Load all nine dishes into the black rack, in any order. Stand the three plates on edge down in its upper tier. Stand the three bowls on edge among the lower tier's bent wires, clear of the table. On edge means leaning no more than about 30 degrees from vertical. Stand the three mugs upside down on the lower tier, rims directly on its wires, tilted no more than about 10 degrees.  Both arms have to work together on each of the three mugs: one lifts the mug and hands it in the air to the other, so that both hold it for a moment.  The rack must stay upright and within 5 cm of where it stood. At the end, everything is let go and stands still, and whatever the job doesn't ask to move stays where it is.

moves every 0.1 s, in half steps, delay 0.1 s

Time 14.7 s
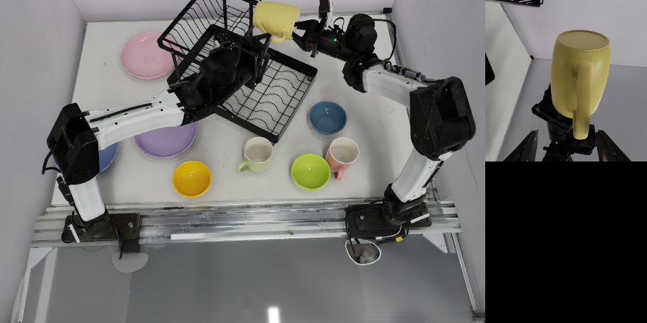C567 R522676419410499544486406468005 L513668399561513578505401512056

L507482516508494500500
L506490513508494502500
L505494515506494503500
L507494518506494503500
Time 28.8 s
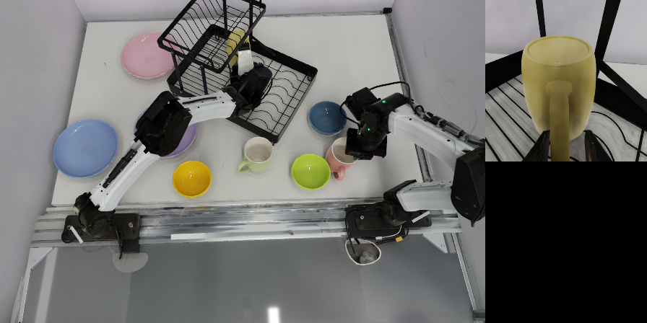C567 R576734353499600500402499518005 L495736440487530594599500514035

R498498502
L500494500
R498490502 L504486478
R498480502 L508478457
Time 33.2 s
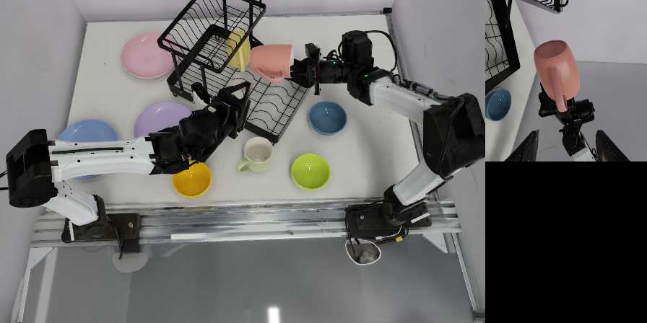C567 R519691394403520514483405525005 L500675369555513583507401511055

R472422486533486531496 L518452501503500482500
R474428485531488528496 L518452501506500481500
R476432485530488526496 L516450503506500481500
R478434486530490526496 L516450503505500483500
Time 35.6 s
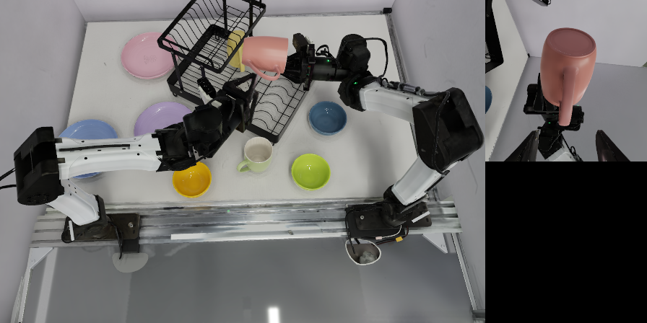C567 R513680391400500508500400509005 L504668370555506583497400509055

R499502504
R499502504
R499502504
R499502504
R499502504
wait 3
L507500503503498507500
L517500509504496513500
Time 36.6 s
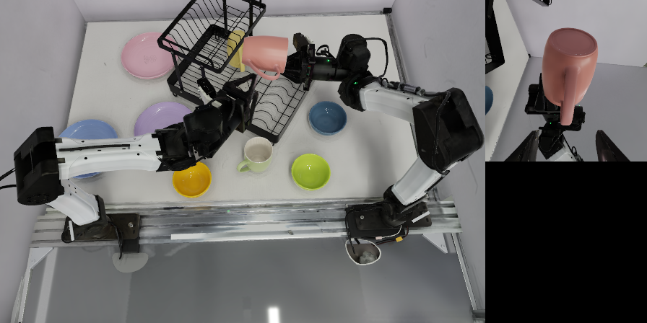C567 R513680391400501508500400509005 L504669370555506583498400509055

L524500515506494520500
L530504516508494524500
L528510524506496522500
L523512527505496517500
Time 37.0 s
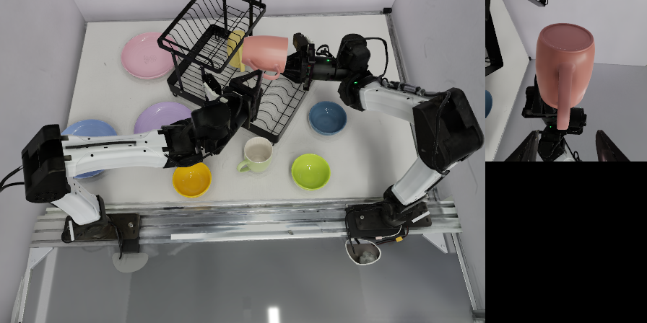C567 R513680392400501508500400509005 L508668372553508584503400507055

L519510530504498511500
L512508523504498509500
L507506526503498507500
L507502526503500507500
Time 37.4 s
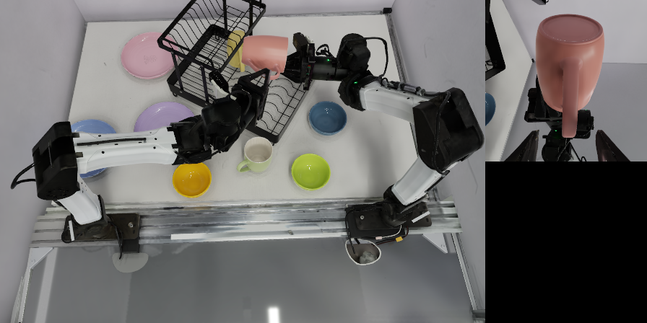C567 R513680392400501508500400509005 L510669374552509585506400507055

L511500527
L510502524503500505500
L510506522503502505500
L512506521503502505500
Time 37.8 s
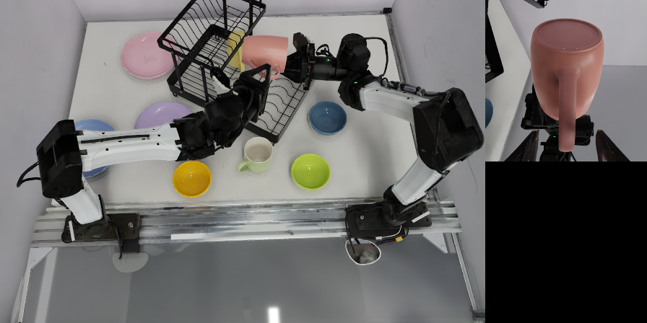C567 R513680392400501508500400509005 L511669377551509586507400507055

L511502518503502505481
L507498516504502503481
L504498511504502503487
L504498509
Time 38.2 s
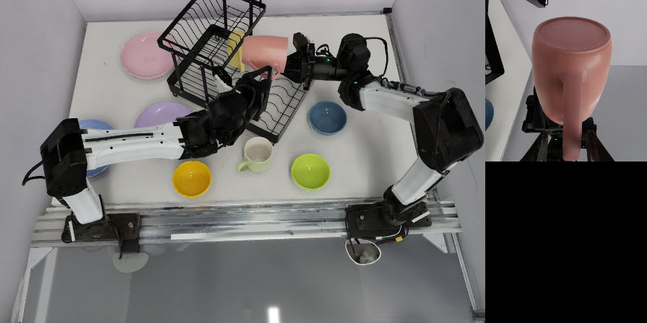C567 R513680392400501508500400509005 L512670378551510586507400507037

L502498509
L502498509
L502498509504502503487
L503498505502502502487
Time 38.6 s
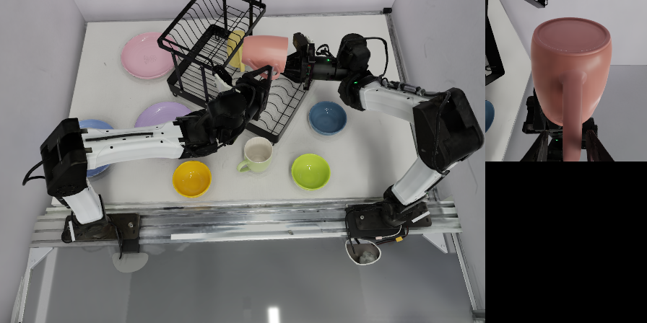C567 R513680392400501508500400509005 L512670379551510586509401506033

L504496503502502500491
L502494498
hold
hold
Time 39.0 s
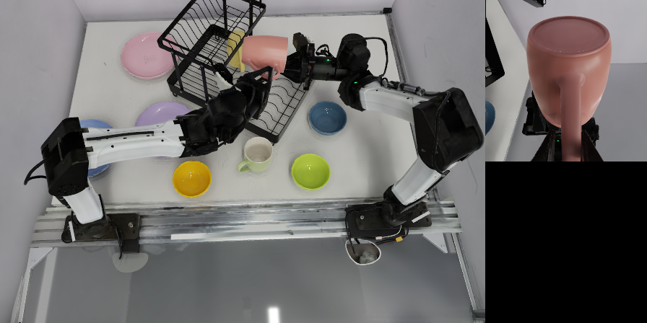C567 R513680392400501508500400510005 L512670379552510585510401506025

L500498500500500498476
L500498500500500498476
L500500500498500500488
L500502500498500500488
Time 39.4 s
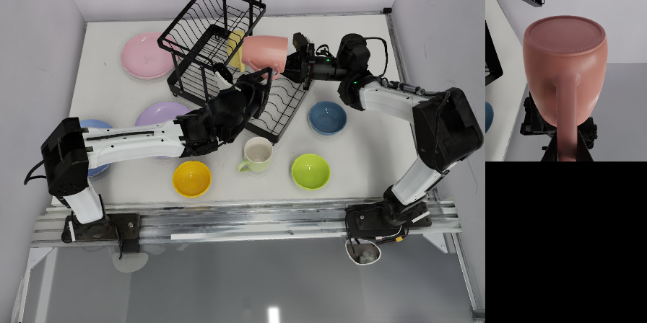C567 R513680392400501508500400510005 L512669379552509585509401505013

L500502500498500500488
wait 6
R500500498500500500531
R500500498500500500531
R500502498500500500525
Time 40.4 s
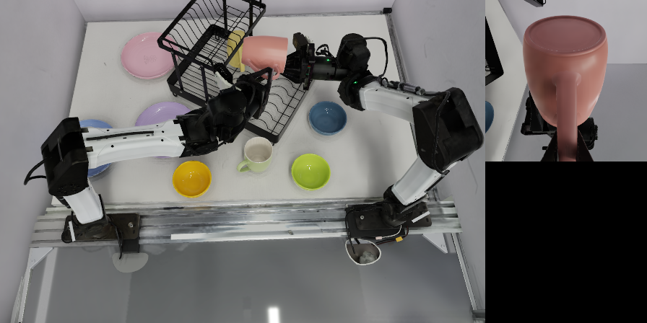C567 R513679392400500508501400508034 L513671379552512585511401507013

R500510498 L498486500
R500510498 L498484500
R500510498 L498486500
R525510497 L498486500
R548510495 L498486500
R569512491497498495500 L498486500
R586514488 L498486500
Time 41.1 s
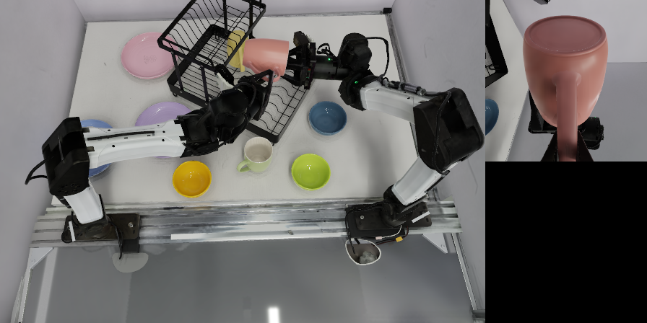C567 R516679391400500508501400508035 L513671379553512584510401507013

R590526477503500486500 L494488501
R587540462508498479500 L493494503
R572564443514496468500 L491496502
R556590429516494458500 L493494503
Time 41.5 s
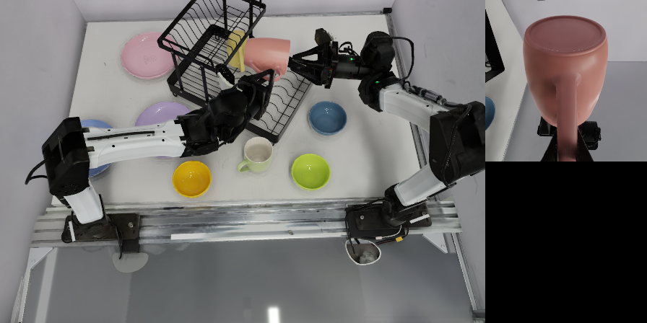C567 R529676389401503511497400498035 L513671379553511584509401507013

R536600442503494464500 L494492501
R528616440500494457500 L496492501
R526624440501494453500 L498492500
R529626434506494446500 L503508505500498508490
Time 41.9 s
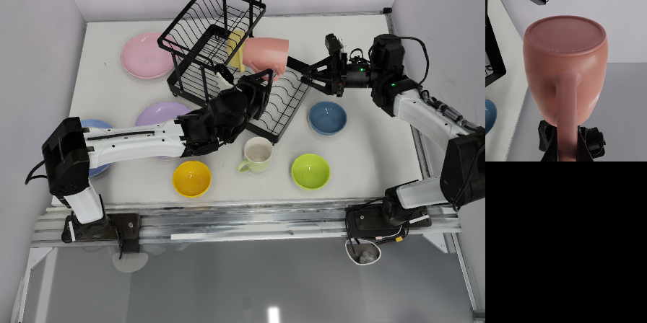C567 R532683382402517510482403487035 L513671379552511585510401507013

R530618426513492443500 L509524508497498518490
R535610425513490441505 L515548515494498531490
R535608423513488441505 L522566523492498543490
R541604426514488439500 L525582527490496551490
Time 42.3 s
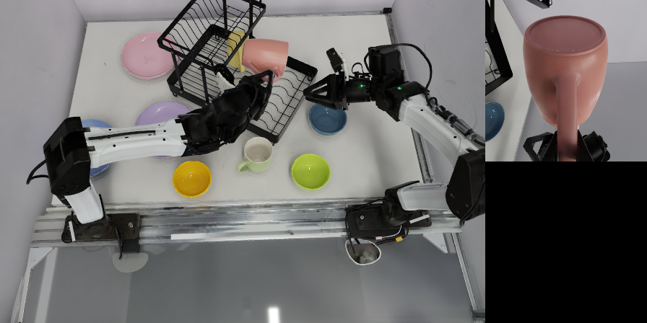C567 R536692374408537512461412474039 L514674380550517585519402508013

R546600427514486439500 L523596529487496559490
R552596429512486439500 L517600528486494561490
R556596431510484439500 L511598527488492563490
R560596430508484436500 L503598527490492563490
